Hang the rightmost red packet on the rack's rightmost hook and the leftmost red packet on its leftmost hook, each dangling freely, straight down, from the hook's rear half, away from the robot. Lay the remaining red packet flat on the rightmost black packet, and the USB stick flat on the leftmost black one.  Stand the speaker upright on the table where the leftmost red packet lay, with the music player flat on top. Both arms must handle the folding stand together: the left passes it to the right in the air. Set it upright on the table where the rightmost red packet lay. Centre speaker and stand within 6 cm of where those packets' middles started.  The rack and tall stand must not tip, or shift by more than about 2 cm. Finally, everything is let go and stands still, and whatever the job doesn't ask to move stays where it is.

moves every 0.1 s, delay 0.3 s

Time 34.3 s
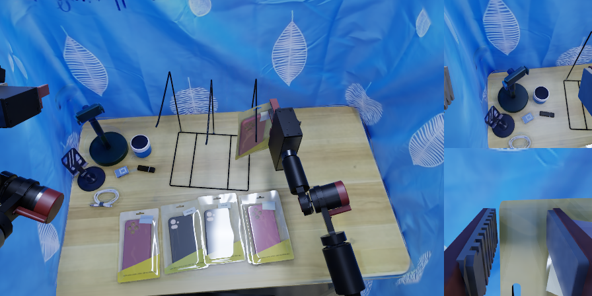C559 R535685395486511598498599489026e574694258 L408628358503561579600500496071e402649314

R500500514504503499490
R500500511503502499490
R499500505501501499520
R499500501500500500520
R500501500500500500515
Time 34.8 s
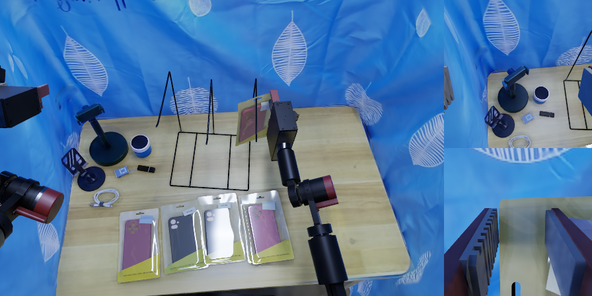C559 R535685402492503600498600496025e564690260 L408628358503561579600500496071e402649314

hold
hold
hold
hold
R505500496
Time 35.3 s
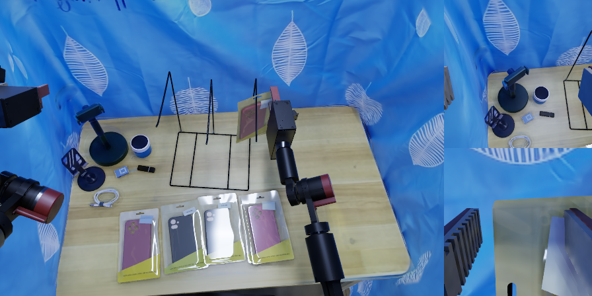C559 R535685403493503600499600497044e563689260 L408628358503561579600500496071e402649314

R509500492
R509500491
R509501491
R508501492
R507501493
R507501494
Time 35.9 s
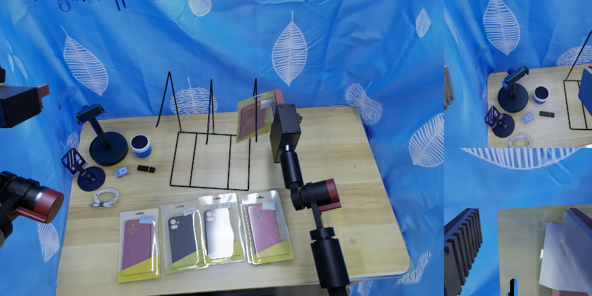C559 R538685400493503600498600497044e566691258 L408628358503561579600500496071e402649314

R505501497
R506497496500500500527
R508493493500500500527
R510493492500500500518
R510494493500500500505
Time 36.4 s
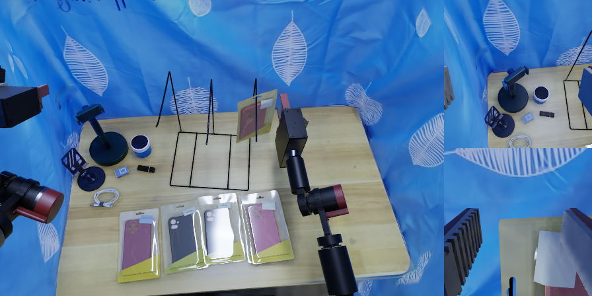C559 R542685397493503600498600497048e570693255 L408628358503561579600500496071e402649314

R510494493
R505497496
hold
hold
hold
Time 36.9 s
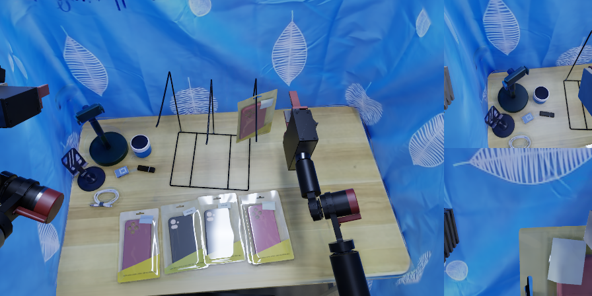C559 R546681393493503600498600497070e576695253 L408628358503561579600500496071e402650314

hold
L500502501499499499500e501501499
L502508503498497496500e502505498
L504516506496494492500e504511495
L504525509493491488500e507515493
L505533510490487485500e509519491
L507541511488484483500e510522488
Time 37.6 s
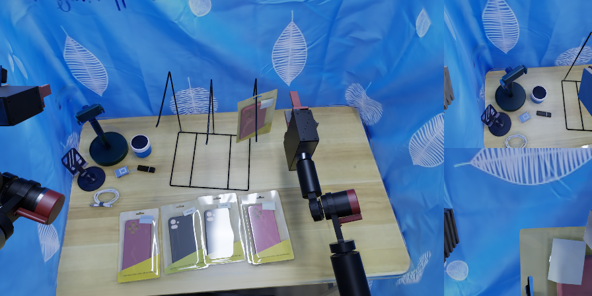C559 R546681393493503600498600497070e576695253 L409631359503564577600494501071e403652313

L508549511487482482500e512525485
L508556509486479482500e514528482
L509563506485477482500e514528479
L509569502484476483500e515528477
L509573497483474484500e515527475
